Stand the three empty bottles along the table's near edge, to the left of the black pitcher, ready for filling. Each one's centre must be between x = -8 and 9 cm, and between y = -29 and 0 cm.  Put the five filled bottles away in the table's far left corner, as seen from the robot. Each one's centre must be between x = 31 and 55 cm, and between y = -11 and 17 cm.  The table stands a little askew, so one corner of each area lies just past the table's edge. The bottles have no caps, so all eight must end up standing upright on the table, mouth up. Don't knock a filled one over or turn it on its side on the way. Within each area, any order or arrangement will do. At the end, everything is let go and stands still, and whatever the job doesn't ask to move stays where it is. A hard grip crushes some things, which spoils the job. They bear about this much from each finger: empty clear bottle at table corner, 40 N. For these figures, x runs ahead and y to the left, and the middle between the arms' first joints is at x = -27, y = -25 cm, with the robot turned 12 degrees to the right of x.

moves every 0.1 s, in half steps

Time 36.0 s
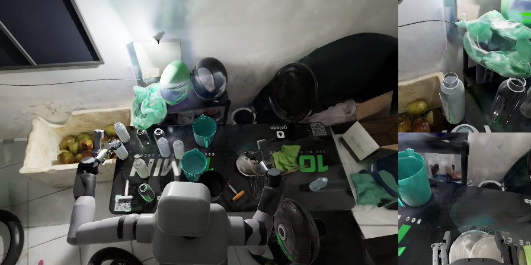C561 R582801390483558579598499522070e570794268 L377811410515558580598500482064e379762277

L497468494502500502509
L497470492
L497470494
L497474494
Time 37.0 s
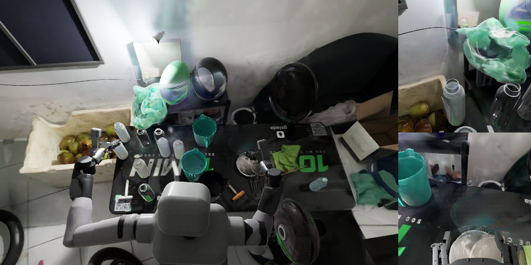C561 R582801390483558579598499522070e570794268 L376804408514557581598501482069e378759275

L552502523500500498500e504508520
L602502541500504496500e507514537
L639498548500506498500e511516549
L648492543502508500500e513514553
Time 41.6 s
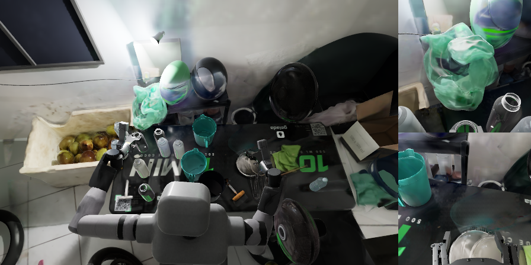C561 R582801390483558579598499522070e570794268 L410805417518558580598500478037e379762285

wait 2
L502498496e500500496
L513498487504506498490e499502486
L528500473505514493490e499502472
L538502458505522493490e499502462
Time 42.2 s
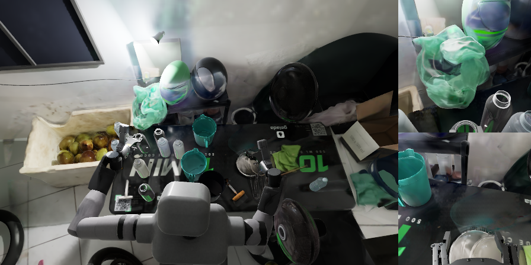C561 R582801390483558579598499522070e570794268 L414805413525555580596498471037e379762282

L547500443507528493490e498500452
L554498429507532493490e497496442
L558502410506536495490e498490436
L561502396504542500490e498484434
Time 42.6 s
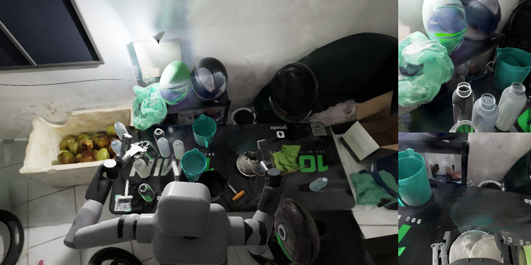C561 R582801390483558579598499522070e570794268 L426804398547550573585497447037e379760271

L558504382502544502490e498478434
L553504375500546504490e496472436
L548510371499546506490e497466440
L541510374497544508490e497464448
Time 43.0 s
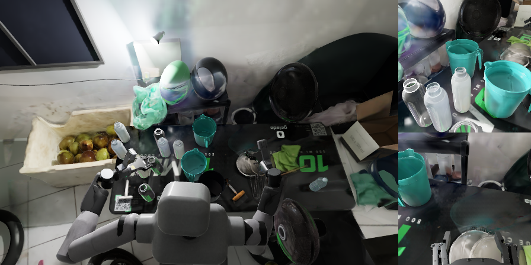C561 R582801390483558579598499522070e570794268 L438805373567551553562500422037e378755259

L531512379495540509490e498464456
L521510396495534509490e499468464
L513510421495526507490e500476476
L508506453496516504490e499486486
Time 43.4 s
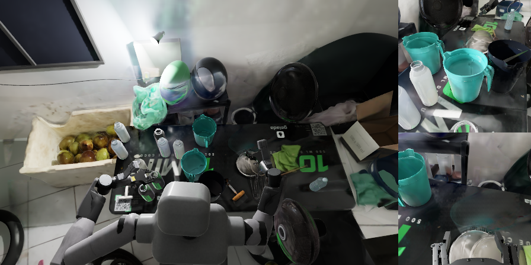C561 R582801390483558579598499522070e570794268 L442807354574557535543500410037e378749252

L502502482498506502490e499494494
L502498496
hold
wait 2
L500510498
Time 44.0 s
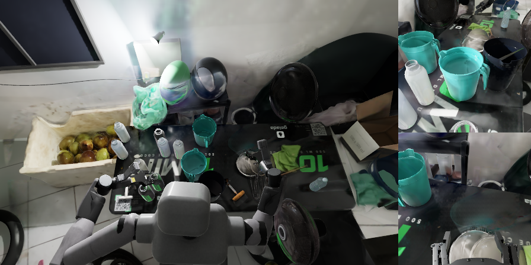C561 R582801390483558579598499522070e570794268 L442807352574557534542500409037e378749252

L500522498
L500530500
L502522502
L500516500
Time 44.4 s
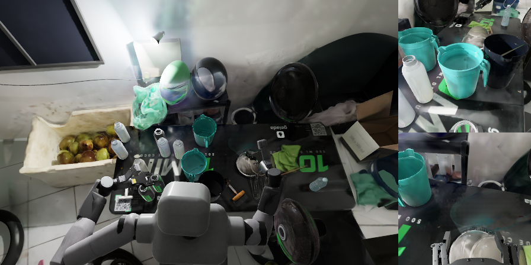C561 R582801390483558579598499522070e570794268 L442812352575557534542500409037e378749253

L500516500
L500510502500500500520
L500504502500500500520
L498504500500500500517
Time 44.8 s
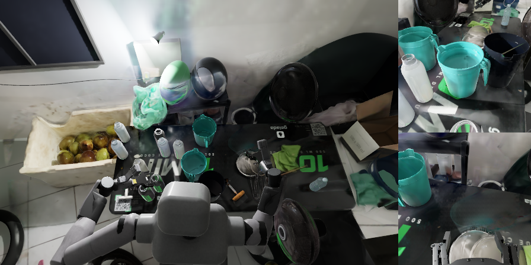C561 R582801390483558579598499522070e570794268 L442813352575557534542500409054e377750253

hold
hold
hold
hold
L498488498500500500515
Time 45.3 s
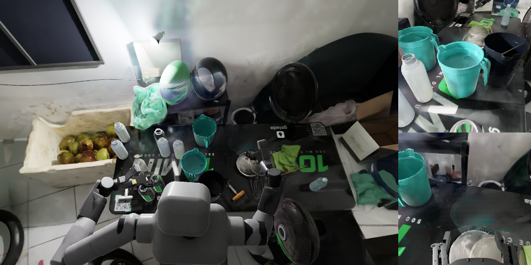C561 R582801390483558579598499522070e570794268 L442813352575557534541500409058e378750253

L496476498500500500515
L494470499500500500509
L494470497
L494470497
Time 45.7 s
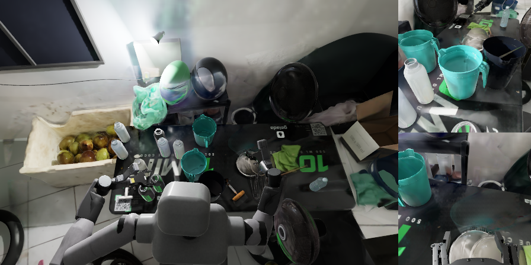C561 R582801390483558579598499522070e570794268 L441807352575557534541500409069e378749251

L494470497
L496480498
L498492500
hold
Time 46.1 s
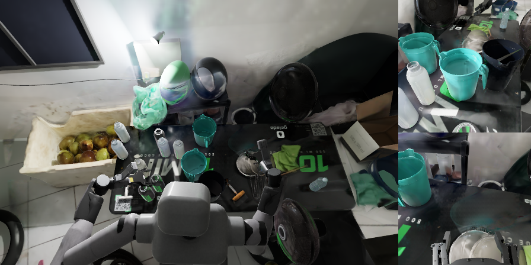C561 R582801390483558579598499522070e570794268 L440804352575557534541500409069e379749250

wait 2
L479500514500492502500e509514491
L428498547503474508500e532552481
L375492580507454509500e560594478
L356486589506442499500e580618493
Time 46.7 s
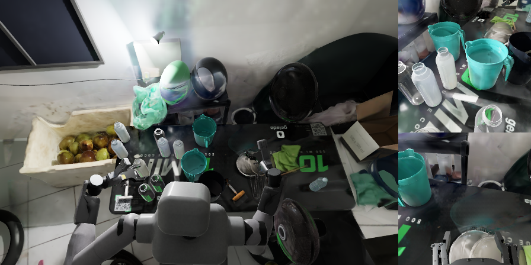C561 R582801390483558579598499522070e570794268 L423805361562561549560503420069e386760247

L376486574503444490500e581612511
L424490547503462488500e560578517
L472492521503484492500e527534512
L493496507
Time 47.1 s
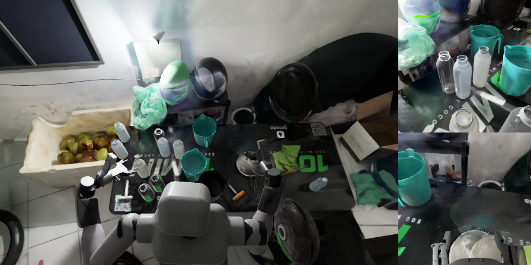C561 R582801390483558579598499522070e570794268 L410804369553557562576500435069e396773249

hold
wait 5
L507506507
L513512515
L518518518
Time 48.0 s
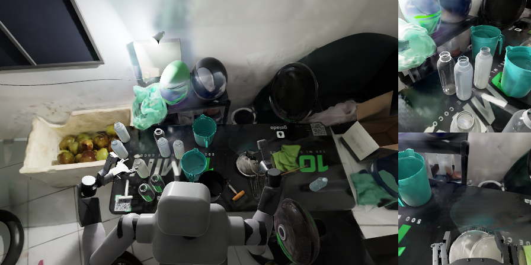C561 R582801390483558579598499522070e570794268 L411805371553557563576500435069e396774250

L518518518e487494511
L518518518e485492511
L515516513
L515514513
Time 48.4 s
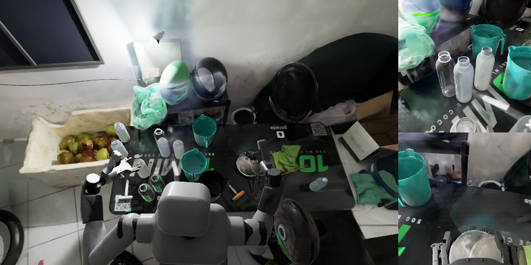C561 R582801390483558579598499522070e570794268 L414808374553557563576500435069e395774252

L513514515
L513516515
L511512511
L511510509500502502490
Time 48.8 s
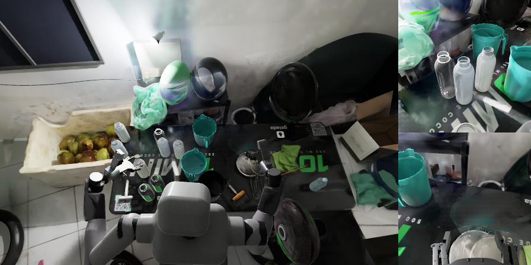C561 R582801390483558579598499522070e570794268 L416811377553557562576500435068e395775254

L509508509500500502490
L507504507500500502460
L502502502500500500460
L502502500500500500460
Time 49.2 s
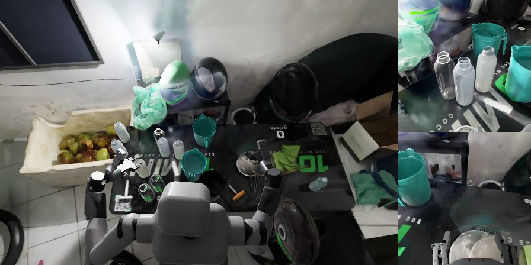C561 R582801390483558579598499522070e570794268 L417811378553557563576500435037e395775255

L500502500500500500464
L500502500500500500464
L500502500500500500464
L502496500
L502490500
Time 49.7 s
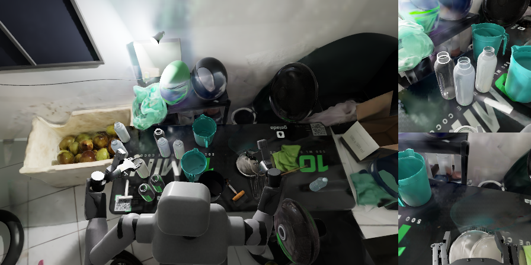C561 R582801390483558579598499522070e570794268 L417811378553557563576500436036e395775255

L500480500
L500468500
L500458504
L500458504
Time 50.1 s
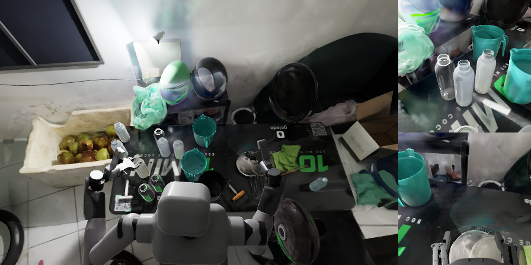C561 R582801390483558579598499522070e570794268 L417807377553558562577499436036e394775255

L500472502
L500484502
L502490502
L502490502
